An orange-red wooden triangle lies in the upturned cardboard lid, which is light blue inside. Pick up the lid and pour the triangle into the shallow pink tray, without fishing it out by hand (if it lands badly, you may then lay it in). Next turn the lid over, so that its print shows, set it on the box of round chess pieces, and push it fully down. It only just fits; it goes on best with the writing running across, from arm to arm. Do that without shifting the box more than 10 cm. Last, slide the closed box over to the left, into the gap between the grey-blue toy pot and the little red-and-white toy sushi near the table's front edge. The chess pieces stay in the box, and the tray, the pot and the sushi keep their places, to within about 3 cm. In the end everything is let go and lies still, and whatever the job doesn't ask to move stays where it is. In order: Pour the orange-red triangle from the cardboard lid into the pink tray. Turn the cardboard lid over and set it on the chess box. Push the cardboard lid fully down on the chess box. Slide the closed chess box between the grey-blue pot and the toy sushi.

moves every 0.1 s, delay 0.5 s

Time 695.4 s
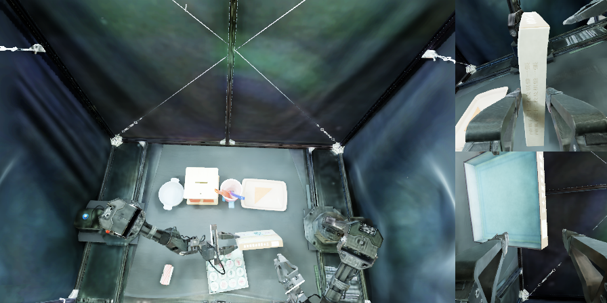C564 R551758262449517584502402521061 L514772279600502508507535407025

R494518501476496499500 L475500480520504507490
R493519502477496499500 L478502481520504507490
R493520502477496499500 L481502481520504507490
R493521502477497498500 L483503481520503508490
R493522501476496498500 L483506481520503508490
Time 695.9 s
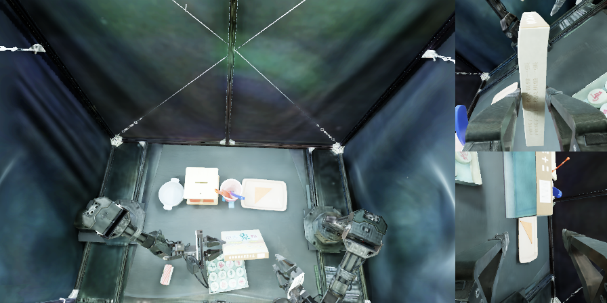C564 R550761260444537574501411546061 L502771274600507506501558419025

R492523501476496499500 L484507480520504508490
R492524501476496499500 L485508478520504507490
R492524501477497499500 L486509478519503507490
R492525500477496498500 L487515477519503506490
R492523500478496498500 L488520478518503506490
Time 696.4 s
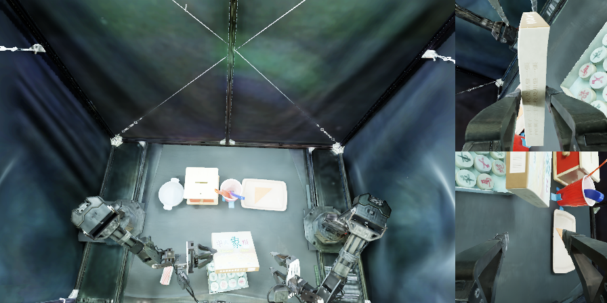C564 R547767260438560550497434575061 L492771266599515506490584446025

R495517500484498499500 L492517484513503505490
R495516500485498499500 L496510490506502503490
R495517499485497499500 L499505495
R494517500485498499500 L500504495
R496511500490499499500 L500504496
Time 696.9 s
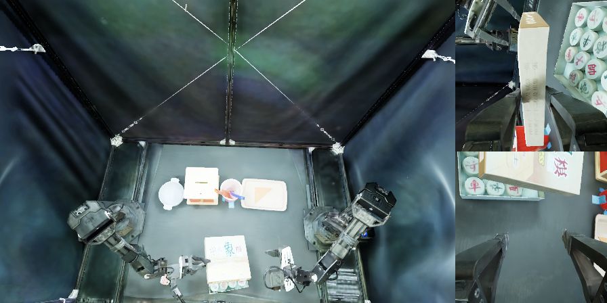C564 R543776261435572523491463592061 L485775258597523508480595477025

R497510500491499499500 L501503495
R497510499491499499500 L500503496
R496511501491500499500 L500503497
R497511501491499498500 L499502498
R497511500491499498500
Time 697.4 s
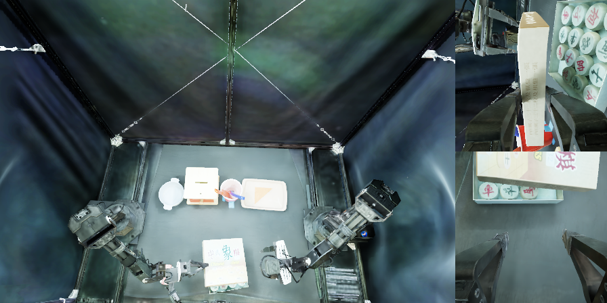C564 R541781262434575505487483598061 L484778256596525509477596485025

R497511500492499498500
R499508500495500499500
R500507500497500499500
R501507501
R501506500499501498500
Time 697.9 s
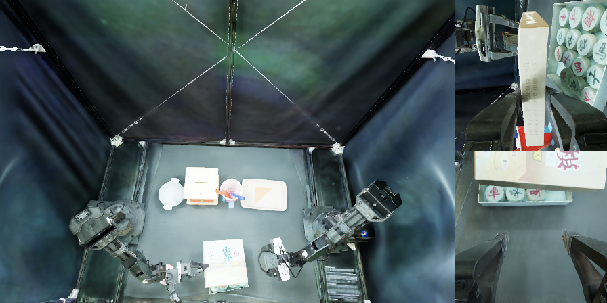C564 R539784262434575494484494599061 L484779255596525509476596486025

R500505500499501497500
R500506501499501497500
R499503500
hold
hold
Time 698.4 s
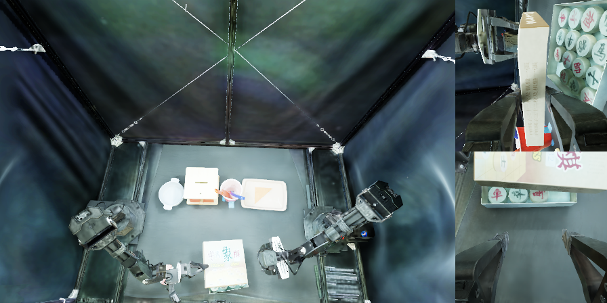C564 R539785262433574490483498598061 L484779255596525508476596486025

hold
R498499499
hold
hold
R499498500
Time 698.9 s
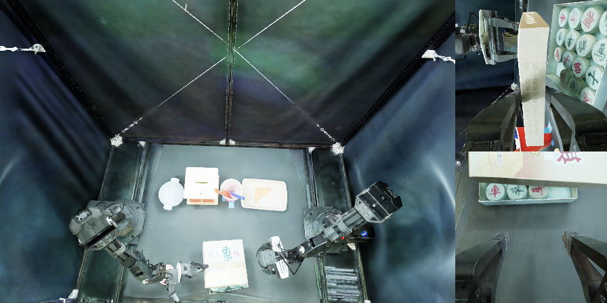C564 R539787262435575490484499599061 L484779255596525508476596486025

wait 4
R499503497500501498500 L509509498499499499490
R498507495500501497500 L518519495498498499490
R497511494501502495500 L518524498498497499490
R497512493501501494500 L513525504499497499490
R498512493501501494500 L508518505
R498511492501501494500 L505514504
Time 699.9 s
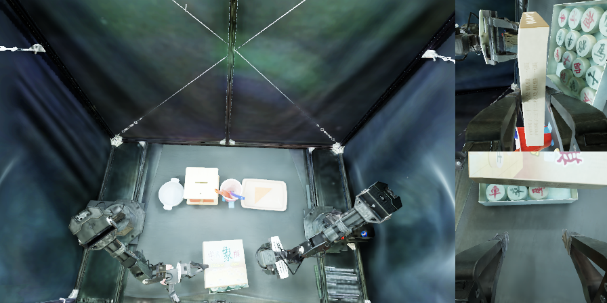C564 R539787262435575490484500599061 L484779255596525508476596485025

R498512492501502494500 L504506501
R498511491501502494500 L504501499
R499512492501501494500 L504498497
R498512491501501494500 L503498496
R498511492501501494500 L503498495
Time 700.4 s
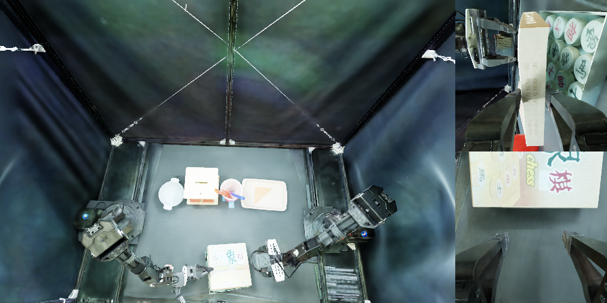C564 R537790260440580492486500599061 L488789252596525509477596482025

R498511492501501494500 L502498493
R498511491500501494500 L500500492503501500490
R499511492500502494500 L499502491505502500490
R497511494500501496500 L497502489506503500490
R494510496 L496502490506502501490
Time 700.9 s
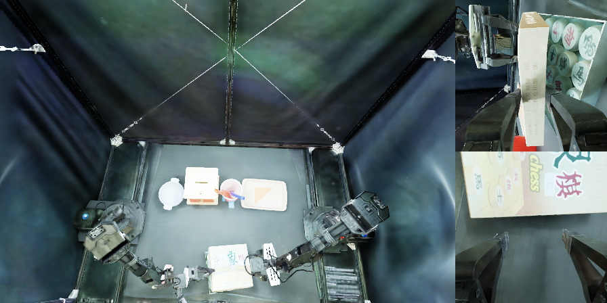C564 R535795257446584494488500599061 L489790251596525510477596482025

R491508497 L492501491505502500490
R488504498 L491500492503501500490
R489502499 L490500493
R491501499 L491500495502501500490
R491500499 L491500497
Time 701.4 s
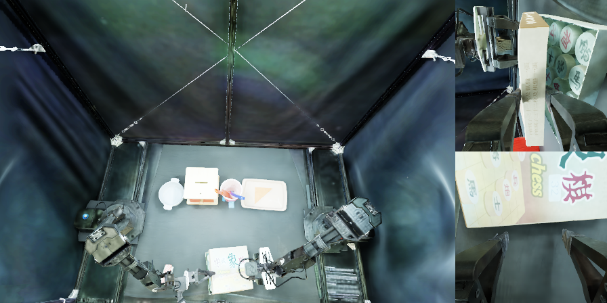C564 R533800254454588495490500599061 L490791249596525510477596487025

R492499499 L491500498503501501490
R492499499 L490501499504501501490
R493499499 L492499499
R496500500 L494499501
L497498501
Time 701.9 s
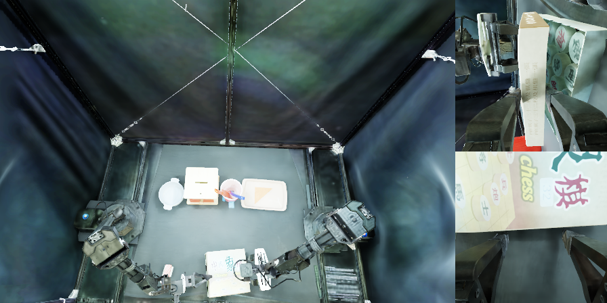C564 R528801253454589495489500599061 L487791246597524510477597490025

L498499502
L497498502
L497498502
L498498501
L499498502
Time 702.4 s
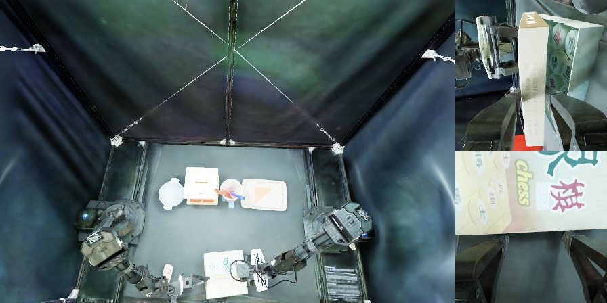C564 R525801253454589495489500599061 L484792245596524510476597492025

L500498501
L500498501
hold
hold
hold
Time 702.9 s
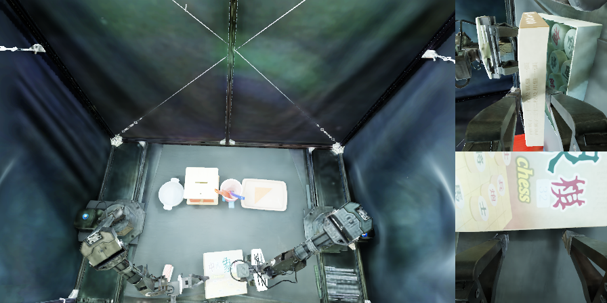C564 R525802253454589495489500599061 L484792245596525510476597493025

hold
hold
hold
R492499499 L499500500499500502515
R485499498 L497500500499500505515
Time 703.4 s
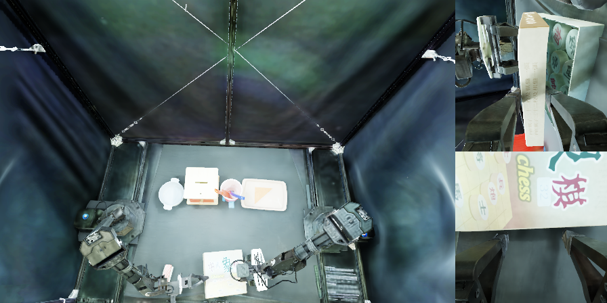C564 R525802253454589495490500599061 L483791245596524510476597493025

R481501498 L484502499499500511511
R479501498 L472502496498500515500
R480501499 L462502493497501515500
R482502499 L457502493497501513500
R484502499 L461501494498500511500
R486502498 L464498500500502505500
R487502499 L464496506501504501500
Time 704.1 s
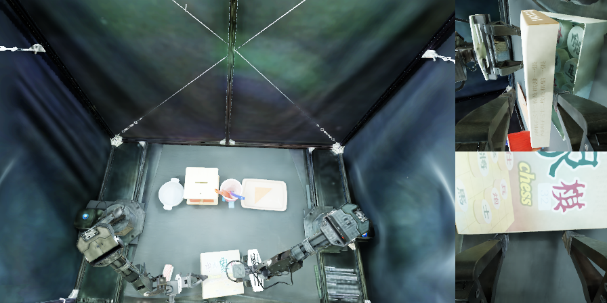C564 R521801252454588495490500599061 L481791246594532511468595493039

R493502499 L483490506501506498500
R498502500 L503485503500507497500
R503502501 L525490505500507500500
R505503501 L533497506501506503500
R506503501 L533501506501505504500
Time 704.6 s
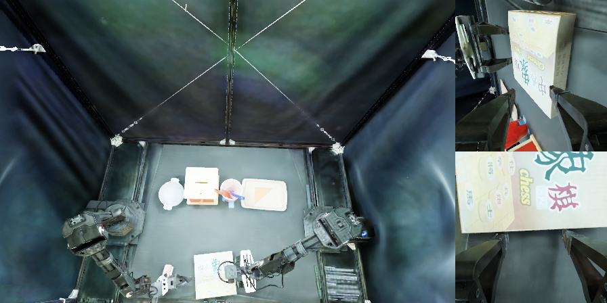C564 R514801252454589495490500599061 L466790244589546508455589491039

R506502502 L528503503501504505500
R505501501 L524504499500504505500
R504500500 L520504498499504505500
R504500499 L517503497499503504500
R504500499 L515503498500502504500
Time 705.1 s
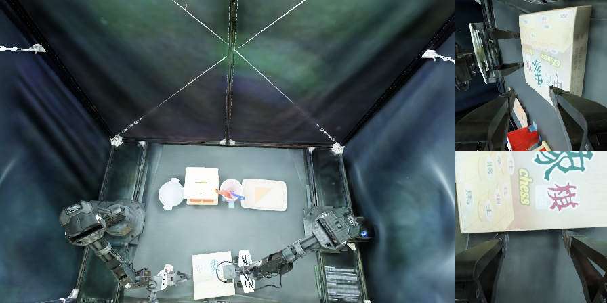C564 R513801252454588495490500599061 L468785247589545499455589497039

R504499499 L513503498500502503500
R504499499 L512504498500502503500
R503499498 L511505499500501503500
R501499498 L512505499500501503500
L509506499500500503500
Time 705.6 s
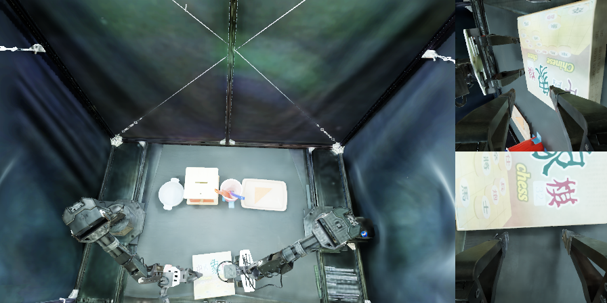C564 R513802252454589496490500600061 L476786248586551495449586500039

L507505499
L505505498
L504506499
L504505499
L504505499
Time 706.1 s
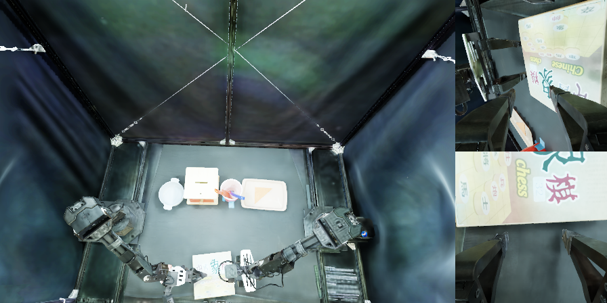C564 R514802252454589495490500600061 L480786248584554493446584502039

L503504499
L501503500
hold
hold
hold
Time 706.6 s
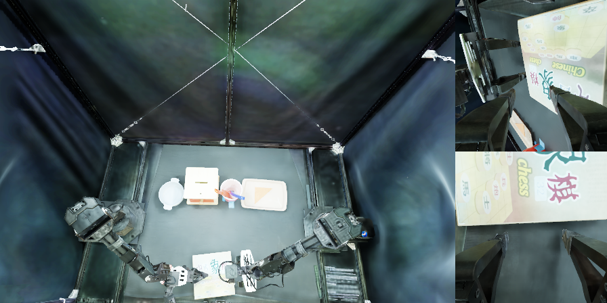C564 R515802252454589495490500599061 L481787248583555493445584502039

L504508500499501502500
L508517500500502504500
L509518501500501503500
L509514501
L506509499
L505508500
L503506499
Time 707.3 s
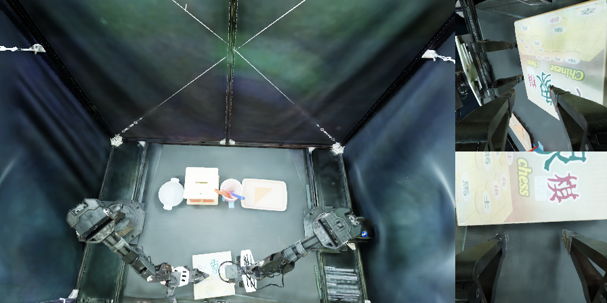C564 R515802252454589495490500599061 L482789248582557492443582503039

L501506500
L499504499
L499504500
L487495500500500504500
L475485498501500507500
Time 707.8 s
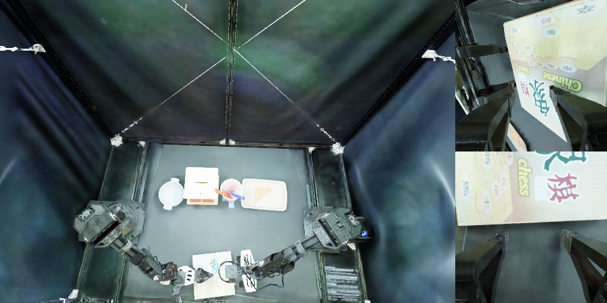C564 R515802252454589495490500599061 L485794248581558492442581503039

L477485497500500506500
L469491493498500505500
L462500494499500505500
L456502493500501505500
R496500499 L465511495500501507500
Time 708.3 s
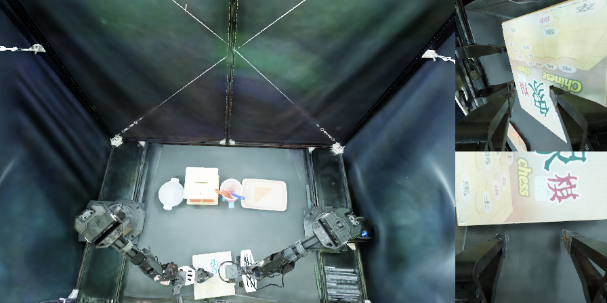C564 R515802252454589495490500599061 L485794248580560493441580504039

R492500499 L477520498501501508500
R490500499 L491521502501500506500
R490501500 L498520503501501503500
R491502501 L502512504
R493504502 L504507505
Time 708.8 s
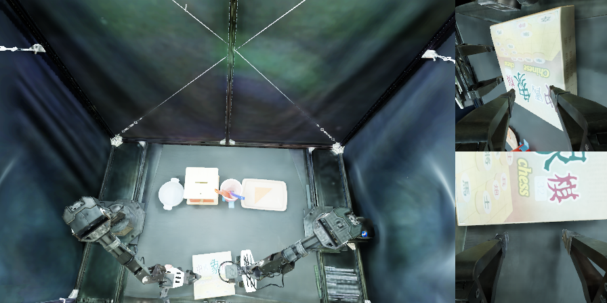C564 R515802252454589495490500599061 L473792246575565493435576503039

R493503504 L502504507
R492503506 L502504508
R491503512501502500500 L500502515
R489502519501504500500 L499503524
R488502528501506500500 L498501536
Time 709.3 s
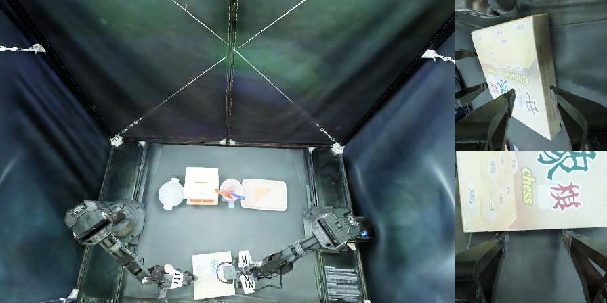C564 R513801251453588494489501599061 L470798246571570492430572504039

R488502536501507500500 L497500545
R487502542501508500500 L496499552
R487501543500508501500 L496499554
R489501535500506501500 L498499543
R487498533500506502500 L496499541
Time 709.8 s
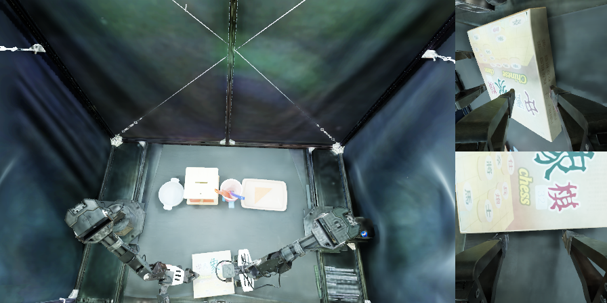C564 R512802253454589495491500600061 L470799249571570490430571505040

R485497534500506502500 L495498543501499497500
R486497530500506502500 L496497538501499497500
R485497529500506502500 L495497537502499497500
R484497530500506502500 L494497537501498496500
R484497527499505502500 L495498533501498497500
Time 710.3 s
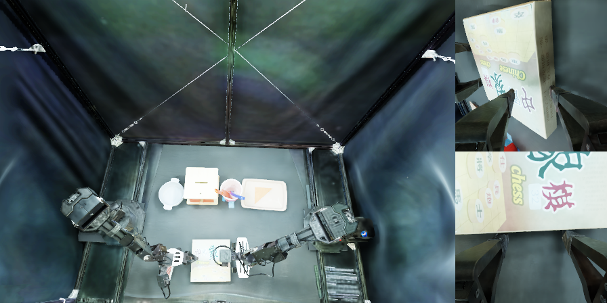C564 R510803266455589500500500600061 L468800265570571490429571505041

R484496521499504502500 L496498525
R487495512499502503500 L490497514501501497500
R491496506 L484496508500500497500
R492496503 L484490505500500495500
R494497503 L485488503500501494500
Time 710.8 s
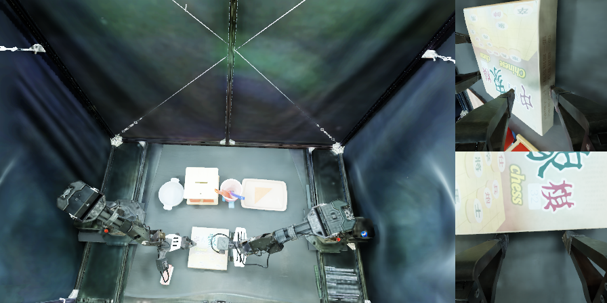C564 R507803277456590504508499600061 L465800280572569491431572504041

R495498503 L488488500500502494500
R494497503 L490491500500502496500
R495498503 L490495500500501497500
R495498503 L491496501
R496498503 L491496500501502498500
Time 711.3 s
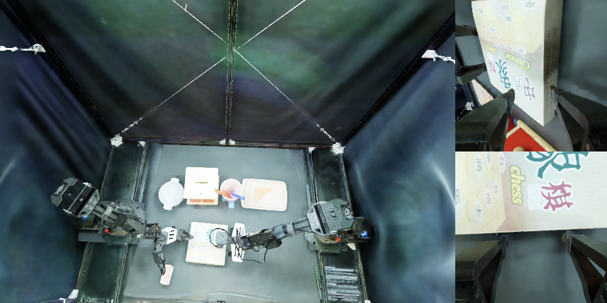C564 R506803280455589504510500600061 L462797285576564491436576504041

R497499502 L491497500
R498499501 L491497500501502498500
L492500500
L493503500
L494506499
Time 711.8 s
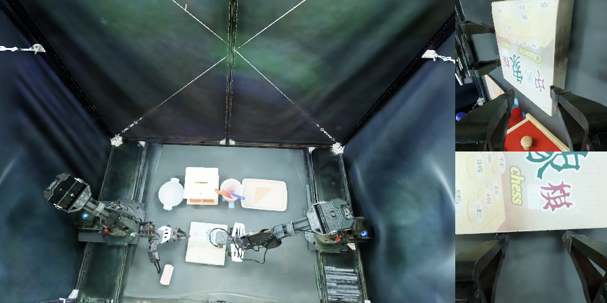C564 R505802281454589504510500600061 L460791285581558490442581503041

L494505499
L494506500
L494506500
L496505500
L498503500
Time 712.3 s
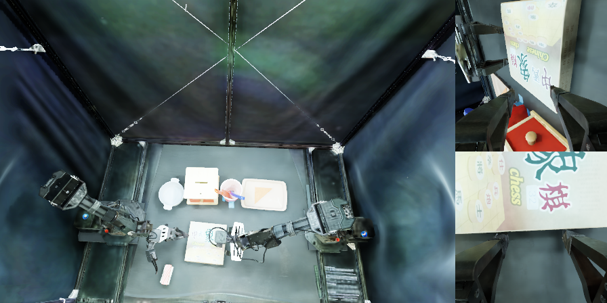C564 R504802281454588505510500599061 L459789286583555489445583504041

L498503500
hold
hold
hold
hold
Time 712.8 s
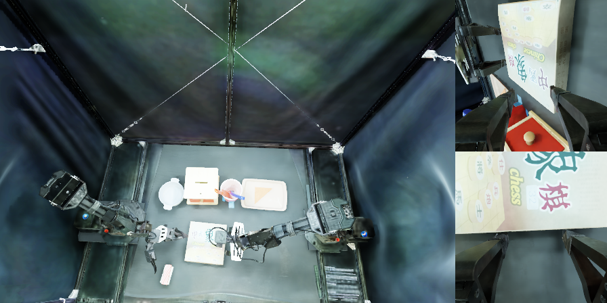C564 R504802281454588504510500599061 L458790285582556489444583505041

R499500499 L499485500
R499500498 L498470500
R499501496 L499461498
R498501497 L501469496495498499500
R499502497 L501480496494498500500
R499501495 L508474496492497495500
R499502494 L516463497490497489500
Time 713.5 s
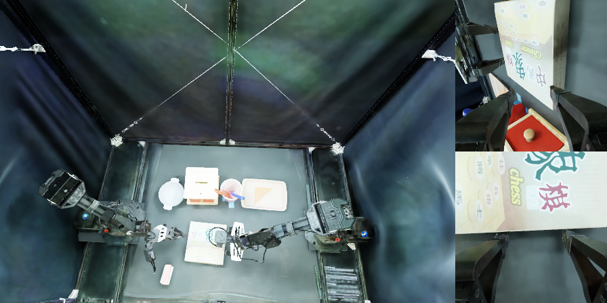C564 R504802281454588505510500599061 L457788286581557491443582508041

R499502494 L516465498492498488500
R499502492500499499500 L516463501493498488500
R498502492 L516458501493498486500
R499502492 L515460501493498487500
R495502493 L513459503493499487500
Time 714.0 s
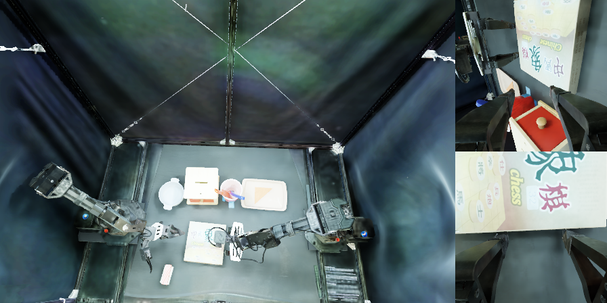C564 R503802281453588505510500599061 L456779287582557490444582505041

R490501493500502500500 L512455504493499486500
R490501493 L510458505494499487500
R485501495500504500500 L508456505494499487500
R480502496500505500500 L507453505494499486500
R478501497500505500500 L506454506494499487500
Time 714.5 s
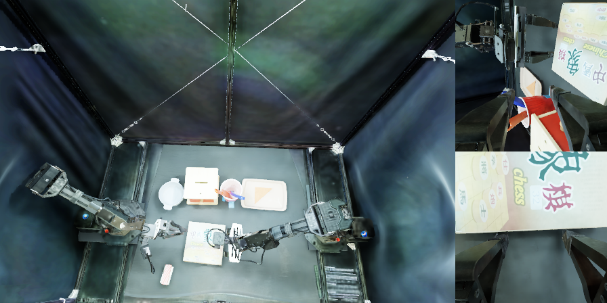C564 R502802280454589505510500599061 L461763287591539487460591490041

R473501499500505500500 L504454507495499487500
R469501501500506500500 L502452508495499486500
R468500502500506500500 L500452508495499486500
R469501505500504500500 L497452508496500486500
R468500509 L495451508496500486500
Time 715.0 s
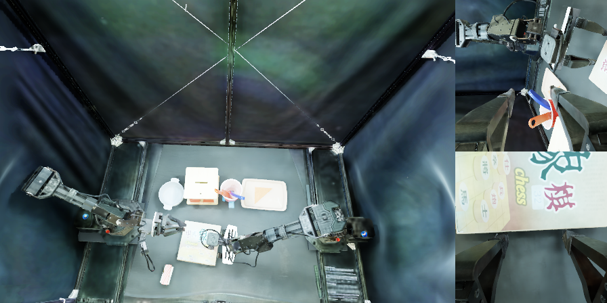C564 R496802279454589507516500599061 L463747288597520485477595479041

R469501511 L495453509497499487500
R468499514500500500500 L492452509498499487500
R467499514500497500500 L489451510497500487500
R468498515500496500500 L489454510497499487500
R468498515499495501500 L493468508500499491500
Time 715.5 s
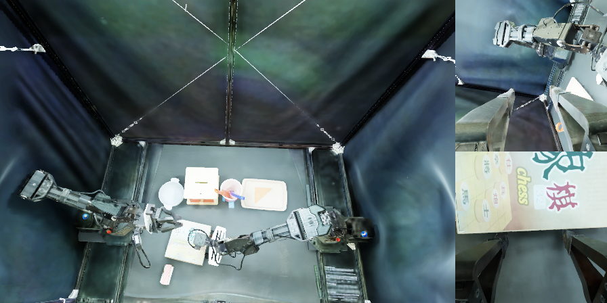C564 R482802279455589510522500598061 L462730291599501483494595469041

R468497515499493501500 L497481504501499495500
R473497513499494501500 L500488503
R479497510499496501500 L501490503
R488496506 L501490504
R494496502 L501490503
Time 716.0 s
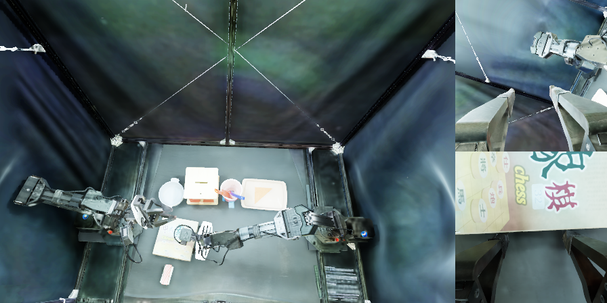C564 R469803284455589509517499599061 L457714294597483483509593463041

R504490500 L501494502
R513486499 L501497501
R516471498
R515457497
R513453499
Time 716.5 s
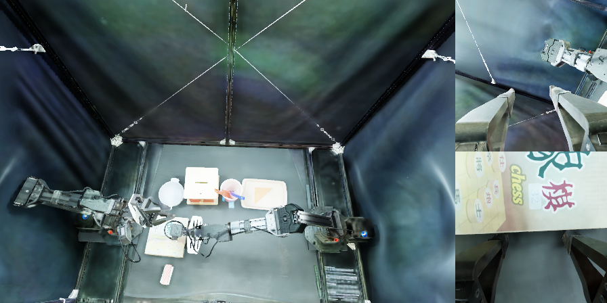C564 R460804288455589505509500600061 L457712294597481483512593464041

R509466498
R507471497
R506473497
R505470496
R504471496
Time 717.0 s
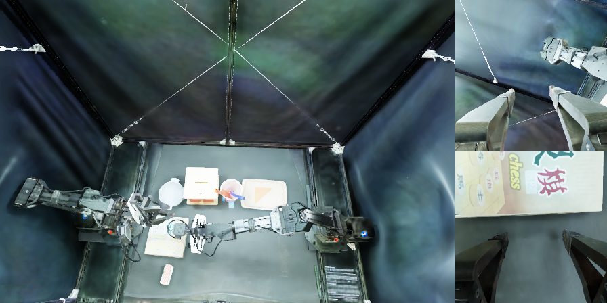C564 R465798289455589505509499600061 L457710295597480484513592464041

R503474496
R502474494
R501475495
R500475495
R500476495
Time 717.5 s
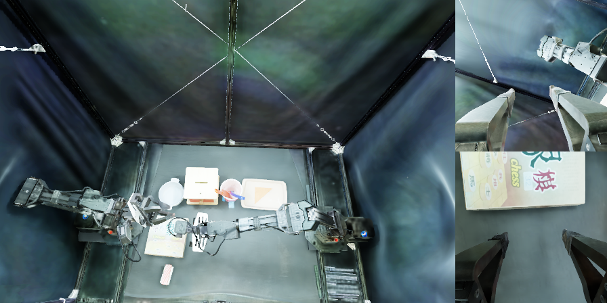C564 R467790289456590505510499600061 L457710295597480484513592464041

R500476495500499503500
R500478495500499503500
R498480494499499504500
R498483494499499503500
R498483494499499503500
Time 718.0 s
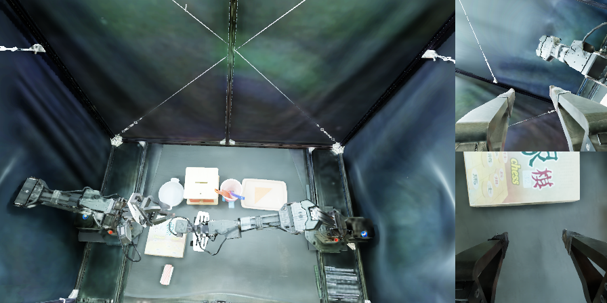C564 R469786289457590505510499599061 L457710295597480484513592464041

R498482496500499503500
R499484495500499503500
R498487497
R499491497
R499497499
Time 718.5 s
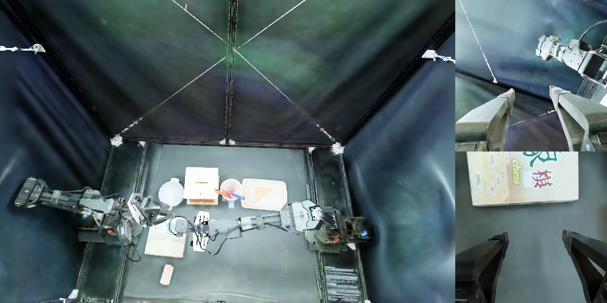C564 R469785289457590505510499599061 L457710295597480484513592464041

hold
hold
hold
hold
hold
